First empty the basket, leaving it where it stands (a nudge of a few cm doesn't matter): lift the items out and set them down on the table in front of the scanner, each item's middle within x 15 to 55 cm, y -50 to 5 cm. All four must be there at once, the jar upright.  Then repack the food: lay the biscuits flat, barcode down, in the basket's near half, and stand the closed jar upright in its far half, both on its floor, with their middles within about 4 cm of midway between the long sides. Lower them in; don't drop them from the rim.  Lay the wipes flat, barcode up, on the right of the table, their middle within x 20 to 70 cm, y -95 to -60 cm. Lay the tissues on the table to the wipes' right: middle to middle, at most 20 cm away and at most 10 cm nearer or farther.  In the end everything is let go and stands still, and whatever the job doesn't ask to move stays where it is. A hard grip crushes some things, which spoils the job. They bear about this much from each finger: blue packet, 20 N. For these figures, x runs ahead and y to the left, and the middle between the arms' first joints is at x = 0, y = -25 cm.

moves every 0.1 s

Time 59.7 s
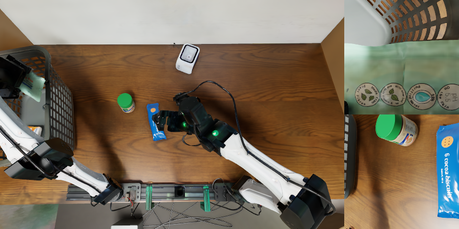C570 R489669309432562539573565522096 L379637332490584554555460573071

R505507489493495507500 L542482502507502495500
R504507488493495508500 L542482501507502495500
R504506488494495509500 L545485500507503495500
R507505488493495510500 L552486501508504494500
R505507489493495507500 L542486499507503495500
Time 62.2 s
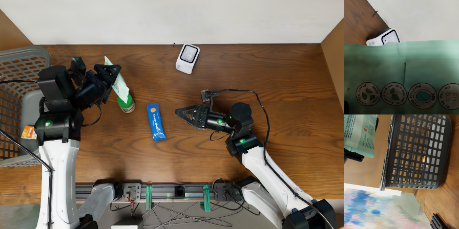C570 R502648306403505525512596526096 L455630330547540579547413516071

R510503486488491509500 L538506479506512488500
R511504485485490509500 L539507477506513488500
R513500485486490510500 L541507477509514487500
R510506488485491507500 L533508479505512489500
R504510490481491506500 L530510477503512490500
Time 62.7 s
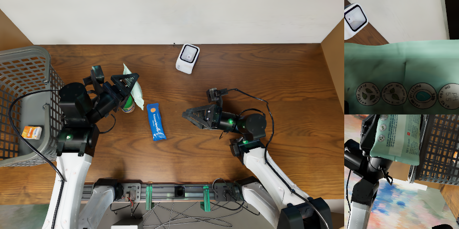C570 R507639302402489516494596527096 L469632326563522575536407497071

R500508492482491506500 L528507479505511490500
R500506494483492506500 L529508478505512491500
R499512497482494503500 L522508481502509493500
R494516499484496500500 L517507484501508494500
R490516500487497499500 L515506485502507494500
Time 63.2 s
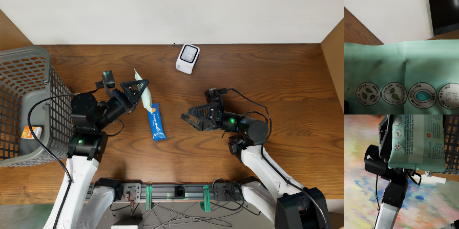C570 R507636300402482512484597518096 L477633322571511569527405487071

R488514501491498499500 L514505484503507495500
R489511502494499499500 L513506484502506496500
R489510504496500499500 L512505485502506496500
R490508505 L511504486502505496500
R489506505 L511505487501505496500
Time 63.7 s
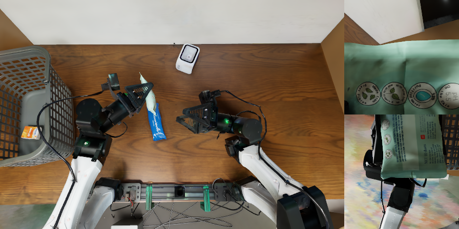C570 R503637299402483511484598512096 L481634320575505566522404482071

R490505506 L510505487501505497500
R493505505 L507504488501504498500
R496506505 L505505489500503499500
R497507504 L504504490500503499500
R497508504 L504503490501503499500
